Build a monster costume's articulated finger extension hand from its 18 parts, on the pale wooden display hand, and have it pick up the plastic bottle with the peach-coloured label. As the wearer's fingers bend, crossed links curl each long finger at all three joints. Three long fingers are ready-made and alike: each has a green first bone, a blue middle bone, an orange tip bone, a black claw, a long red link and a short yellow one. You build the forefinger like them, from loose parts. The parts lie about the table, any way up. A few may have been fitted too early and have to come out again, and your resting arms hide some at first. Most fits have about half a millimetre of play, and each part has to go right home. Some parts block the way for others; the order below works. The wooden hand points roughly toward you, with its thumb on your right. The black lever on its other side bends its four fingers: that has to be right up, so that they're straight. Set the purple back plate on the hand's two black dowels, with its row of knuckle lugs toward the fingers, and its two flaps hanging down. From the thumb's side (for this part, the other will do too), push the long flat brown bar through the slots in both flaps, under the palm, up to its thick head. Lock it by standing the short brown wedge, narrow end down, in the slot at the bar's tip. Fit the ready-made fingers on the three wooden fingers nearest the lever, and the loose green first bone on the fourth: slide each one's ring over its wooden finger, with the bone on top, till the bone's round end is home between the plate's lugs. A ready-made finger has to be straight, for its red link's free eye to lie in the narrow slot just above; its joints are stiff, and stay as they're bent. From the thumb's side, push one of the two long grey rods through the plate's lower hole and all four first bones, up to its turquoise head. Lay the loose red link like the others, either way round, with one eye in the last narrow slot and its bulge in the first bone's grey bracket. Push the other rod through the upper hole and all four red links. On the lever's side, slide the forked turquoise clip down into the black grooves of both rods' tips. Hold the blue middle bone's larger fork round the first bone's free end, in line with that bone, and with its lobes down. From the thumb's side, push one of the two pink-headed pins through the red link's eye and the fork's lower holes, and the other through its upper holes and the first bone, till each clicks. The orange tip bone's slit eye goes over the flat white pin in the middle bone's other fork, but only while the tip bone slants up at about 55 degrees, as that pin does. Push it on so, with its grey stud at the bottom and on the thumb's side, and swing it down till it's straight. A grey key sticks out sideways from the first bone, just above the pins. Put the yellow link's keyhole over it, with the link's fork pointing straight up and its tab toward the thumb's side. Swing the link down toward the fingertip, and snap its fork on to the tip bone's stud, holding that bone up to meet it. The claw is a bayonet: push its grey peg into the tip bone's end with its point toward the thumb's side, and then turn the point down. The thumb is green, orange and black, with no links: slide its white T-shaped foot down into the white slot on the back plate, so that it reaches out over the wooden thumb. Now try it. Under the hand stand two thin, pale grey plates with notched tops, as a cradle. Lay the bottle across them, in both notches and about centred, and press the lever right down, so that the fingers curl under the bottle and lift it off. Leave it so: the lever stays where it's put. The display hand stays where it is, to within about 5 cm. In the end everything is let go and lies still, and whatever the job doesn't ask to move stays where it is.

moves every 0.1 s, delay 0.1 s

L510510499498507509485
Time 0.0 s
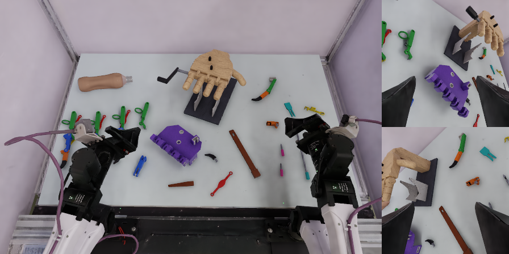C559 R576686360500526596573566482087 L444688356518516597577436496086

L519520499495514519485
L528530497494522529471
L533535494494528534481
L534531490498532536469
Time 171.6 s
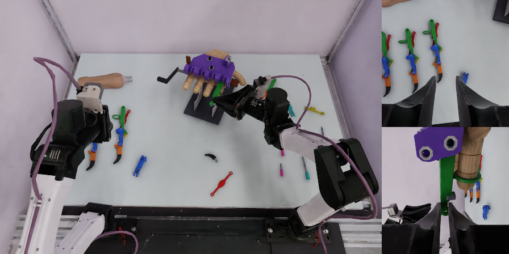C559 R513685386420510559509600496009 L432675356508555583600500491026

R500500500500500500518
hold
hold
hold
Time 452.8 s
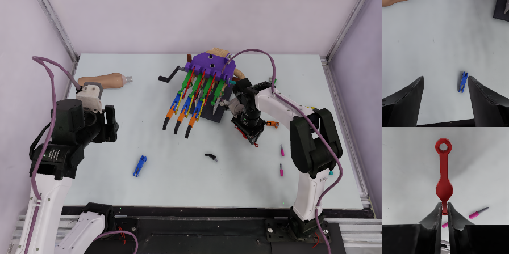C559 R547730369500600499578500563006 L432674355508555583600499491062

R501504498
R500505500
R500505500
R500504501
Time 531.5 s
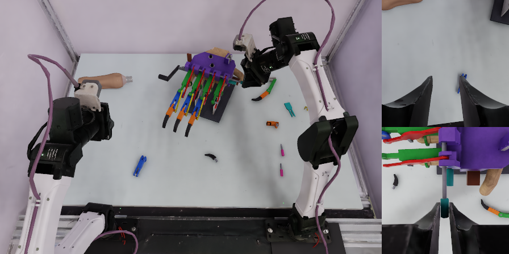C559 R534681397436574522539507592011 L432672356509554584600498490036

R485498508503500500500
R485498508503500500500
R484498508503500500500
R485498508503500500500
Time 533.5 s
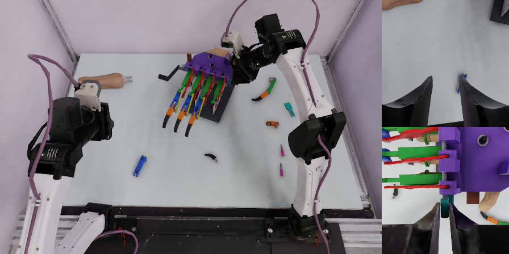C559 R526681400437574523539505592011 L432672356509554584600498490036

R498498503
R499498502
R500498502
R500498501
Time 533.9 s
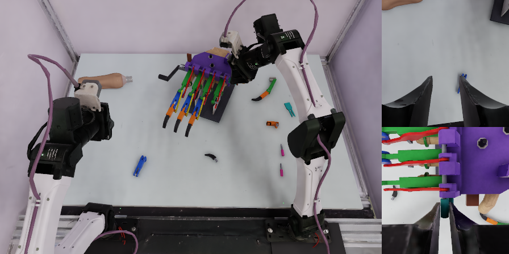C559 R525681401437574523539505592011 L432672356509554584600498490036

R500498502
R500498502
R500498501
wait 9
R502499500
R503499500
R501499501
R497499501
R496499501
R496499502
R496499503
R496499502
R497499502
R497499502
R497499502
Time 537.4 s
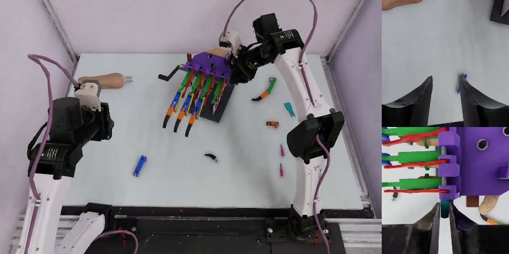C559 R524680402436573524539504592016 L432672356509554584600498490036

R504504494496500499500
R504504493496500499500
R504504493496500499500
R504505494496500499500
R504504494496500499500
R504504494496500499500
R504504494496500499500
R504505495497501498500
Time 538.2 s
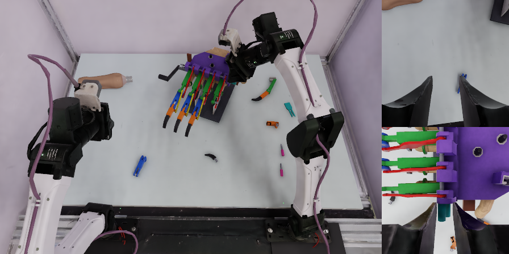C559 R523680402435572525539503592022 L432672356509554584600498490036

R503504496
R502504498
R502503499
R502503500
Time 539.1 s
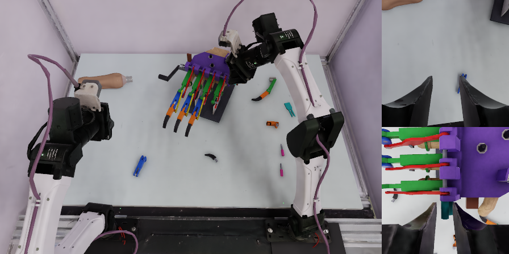C559 R524680401436573523539505592022 L432672356509554584600498490036

hold
hold
R500497501
R500496501
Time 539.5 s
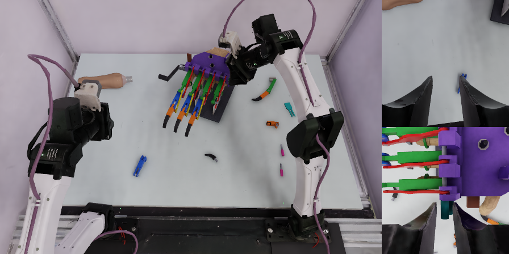C559 R524682401437574523540505592022 L432672356509554584600498490036

R499496501
R499496501
R499496501
R500497501
R499496501
R500497501
R500497501
R508488498
R516478494
R524471489
R531470485
R535494490494503498500
R536516496489506496500
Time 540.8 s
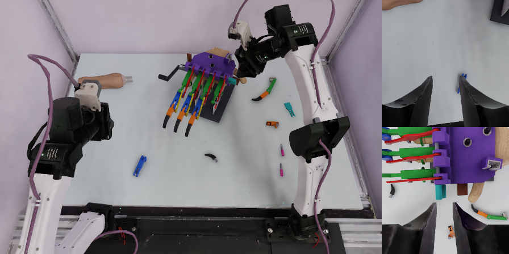C559 R531670401438572530542499591022 L432672356509554584600498490036

R541543508484513493505
R547558517482518491505
R555571521480523489507
R559576524481527488500
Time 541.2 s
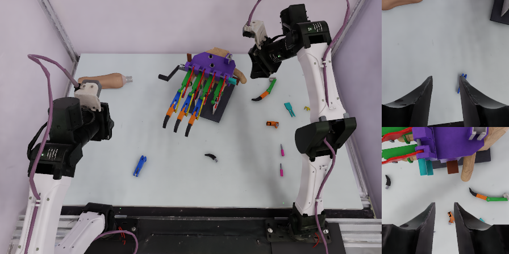C559 R544675402445577531553504585026 L432672356509554584600498490036

R562574521483528488506
R563571519485529488500
R564569514486529488507
R565569510487530488500
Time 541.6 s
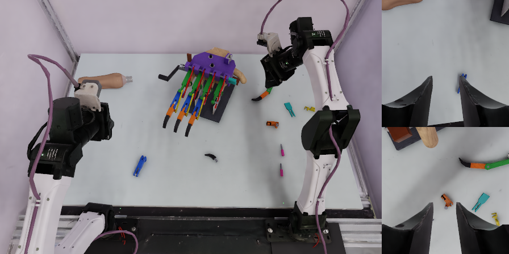C559 R562694407462587530574510566032 L432672356509554584600498490036

R564569503487529488500
R562568498487528488500
R555560494488525490500
R548554492489522491500
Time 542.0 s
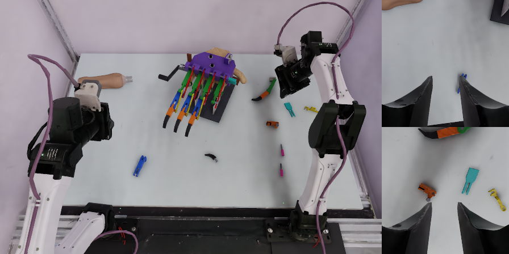C559 R580710407479594528590507543035 L432672356509554584600498490036

R538546491491518492500
R531541490492515493500
R520532492493510495500
R512525494494507497500
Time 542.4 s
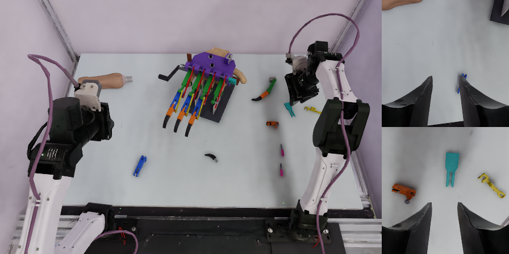C559 R591719405490596526596503526035 L432672356509554584600498490036

R507519495495504498500
R504519494494503499500
R504519493494502499500
R503519492494502500500
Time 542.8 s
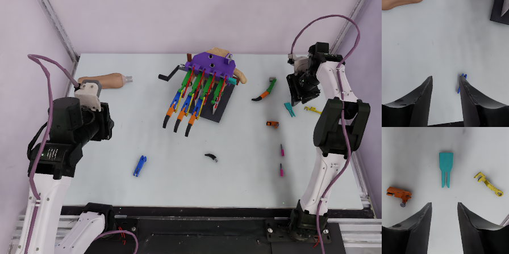C559 R593720406492596527597501523035 L432672356509554584600498490036

R503518492494501500500
R502513494495501500500
R502505497
hold
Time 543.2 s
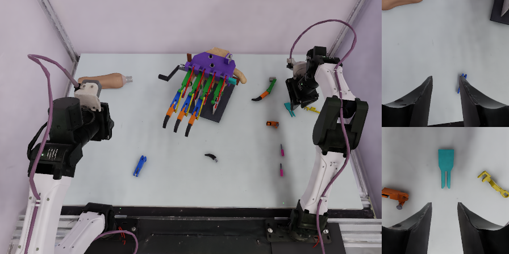C559 R594725404493597522598502522035 L432672356509554584600498490036

R500497499
R500496499
R500496499
R499496499
R499496500
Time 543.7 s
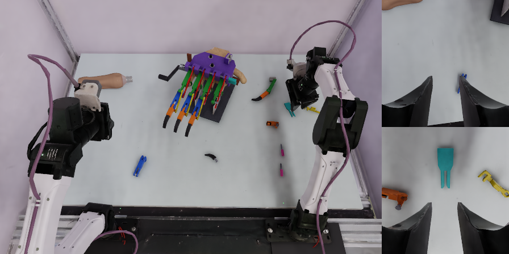C559 R594726404493598521598503522035 L432672356509554584600498490036

R500496501
R500496502
R500496502
R500496503
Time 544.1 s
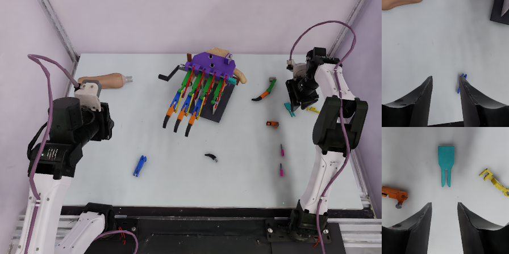C559 R594726403493598520598503522035 L432672356509554584600498490036

R500496503
R500496503
R500497502
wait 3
R500509503
R500518505502500500500
R500519505
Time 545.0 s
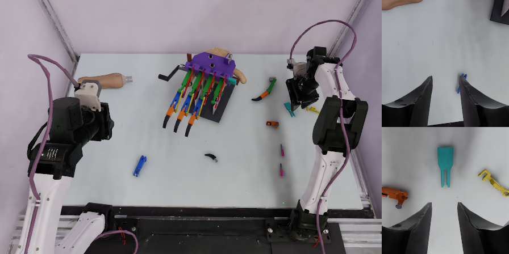C559 R594725404493597521598502522035 L432672356509554584600498490036

R499525505
R499526503
R499528504
R499527501
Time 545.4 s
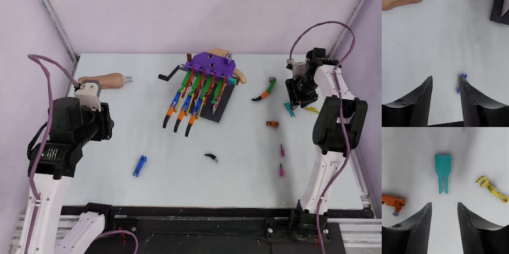C559 R594728406493597525598501522035 L432672356509554584600498490036

R498528500
R498529498
R497529498
R497529497497500500500
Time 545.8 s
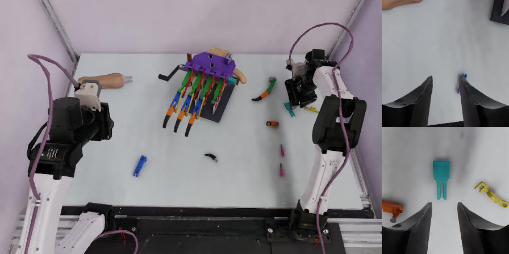C559 R594730407494596526598501522035 L432672356509554584600498490036

R497529497
R498529497
R498526497497501501500
R498524497497501501500
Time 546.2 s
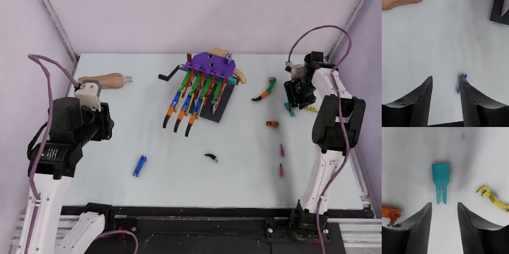C559 R594732408494596526598501521035 L432672356509554584600498490036

R498522495497500501500
R498520495496500501500
R498520494496500500500
R497519495496500500500
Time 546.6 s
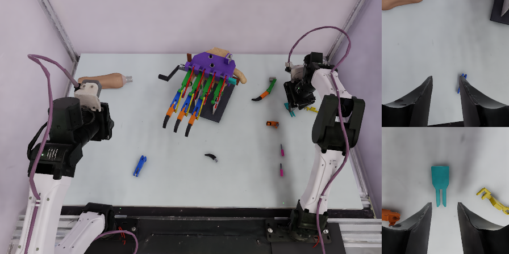C559 R594733408494596526598501521035 L432672356509554584600498490036

R498518495497500500500
R498512496
R499505499
R499499502
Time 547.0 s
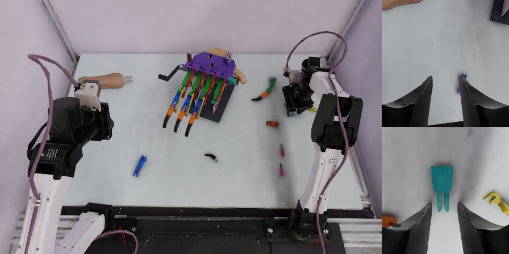C559 R594738406493597523598502521035 L432672356509554584600498490036

R499498502501500500465
R499498502501500500465
R499498502501499500477
R499498501500499500485
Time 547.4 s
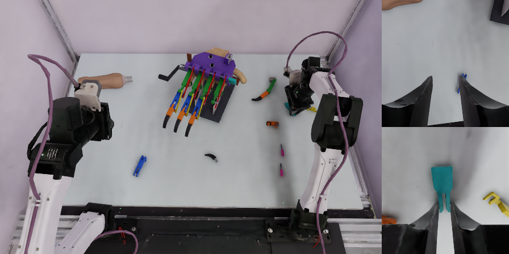C559 R594738406494597523598502520016 L432672356509554584600498490036

R499499500500499500485
R499499500500499500485
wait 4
R499487500
R499476500
R499468500
R500461502
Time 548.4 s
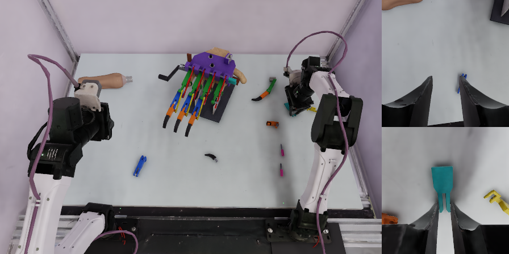C559 R594737406493597522598502521016 L432672356509554584600498490036

R500468501
R500475498
R500481498
R500482499
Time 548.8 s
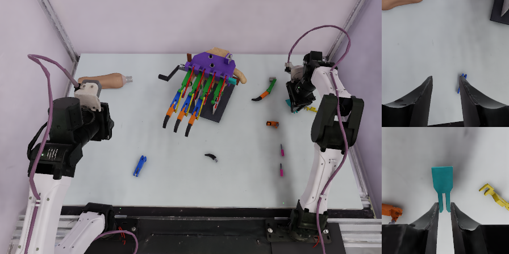C559 R594733406493597521598502521016 L432672356509554584600498490036

R501482502
R501482503503500499490
R501482504504500499490
R501484504504500500490
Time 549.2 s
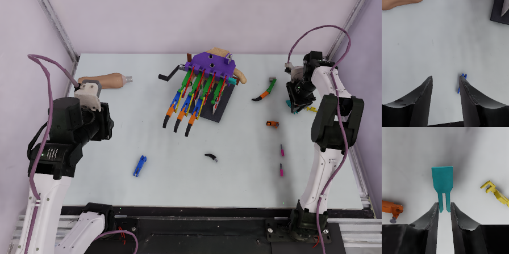C559 R594732406493598520598503521016 L432672356509554584600498490036

R500488502
R500493501
hold
R501503500
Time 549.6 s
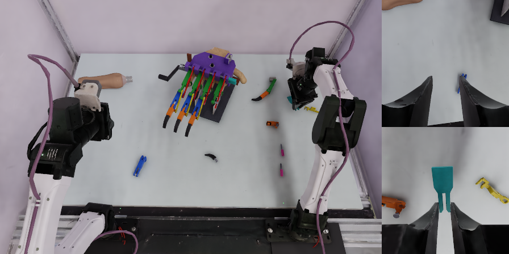C559 R594728406494597524598501521016 L432672356509554584600498490036

R501503500
R500503500
R500503500
R500503500
R501503500
R500503500
R500503500
R500503500
R500503500
R500503500
R500503500
R500503500
R500503500
R487498495500495504490 L513502500497501494500
R474492491501491507490 L527505501495502488500
R455484481503483513490 L547508499489503479490
R438476471505478517490 L561509497485502473490
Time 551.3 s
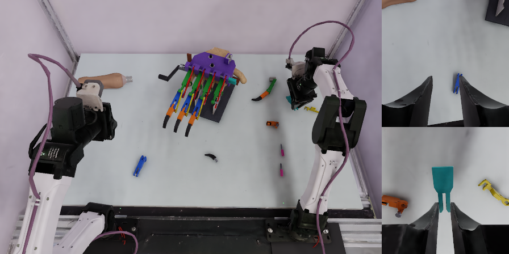C559 R592728406490597523597505524016 L436672356514555583599493488035

R427465464508473521490 L570509494481500469488
R424459464512472523490 L574506491479499468494
R426461461513472524490 L575501490478497470500
R428466457511472525490 L575494491479495472500
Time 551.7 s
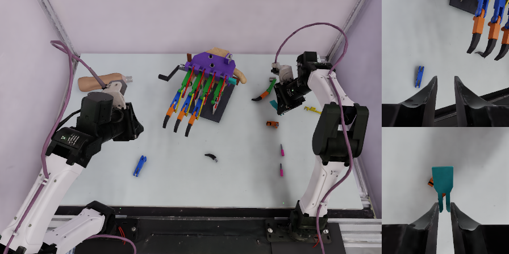C559 R573720395468592523587519546016 L457678354532565569594468487022

R431470452510471525490 L576489496481494477500
R433471449510471526490 L576490500482494480500
R436471443511471527490 L576491503486493484500
R438469440511472528490 L575491506488492486500
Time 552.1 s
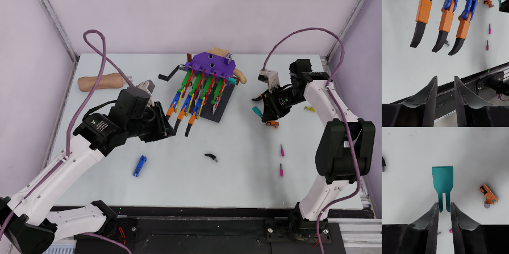C559 R554711381444581519567530568016 L481679350545571553586449495022

R443470439512473528490 L571493504491492489500
R447471438511474528490 L568493504493492490500
R456476443509477526490 L557495502495493492500
R462479448508479524490 L549496501496493493500
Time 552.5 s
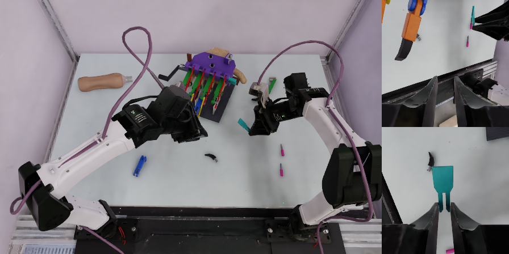C559 R539703363424564511541534585016 L504680349550574545582443503022

R470483457506483521490 L538496501497494494500
R475486462505485518490 L532495501498494495500
R483490473503489514490 L520494503500495496500
R488494482501492510490 L512493504501495496500
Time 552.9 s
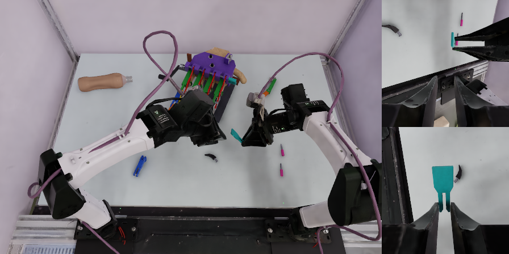C559 R532698352414551503522533592016 L516682347551575543580440508022

R492497488500495507490 L505493505502496497500
R493500490499496506490 L503493506502497498500
R494501490498497505490 L502494505502498499500
R494501490498497505490 L502494504
